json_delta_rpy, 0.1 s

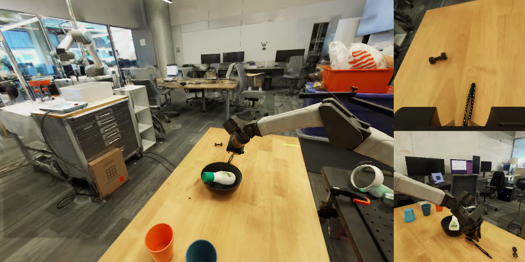R 602 -247 60, 35 -69 -64, -94 -20 -29, 19. Camera 445 433 519, 41 -81 -43, -90 -42 -6

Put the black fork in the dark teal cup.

{"arm": {"position": {"x": 1.1, "y": 0.4, "z": -2.6}}}
